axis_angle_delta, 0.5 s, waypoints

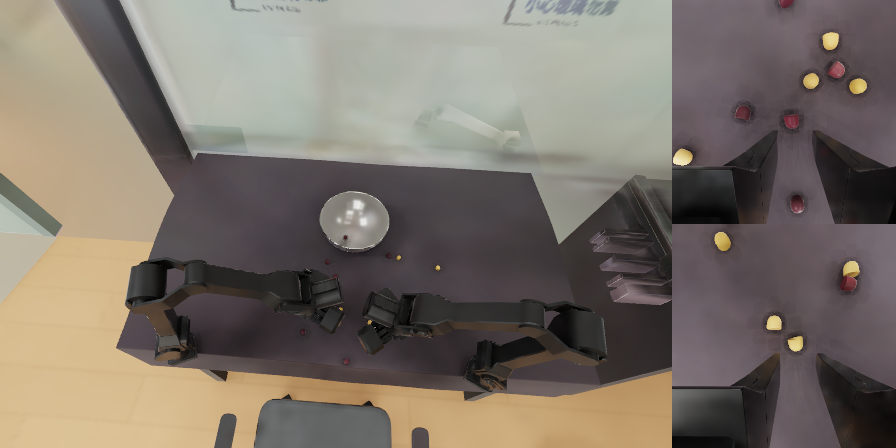R 96 -137 48, 26 20 -94, 60 -80 0, 25. L 129 53 45, 29 -16 -95, -46 -89 1, 24. Camera -193 -19 936, 56 3 -83, 8 -100 1

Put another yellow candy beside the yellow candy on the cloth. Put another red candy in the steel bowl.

right position: 0.9 0.5 -3.5; rotation: -0.47 0.78 0.41 0.1; gripper: 2.5
left position: 1.0 -0.4 -3.1; rotation: 0.69 -0.51 -0.52 0.8; gripper: 2.5
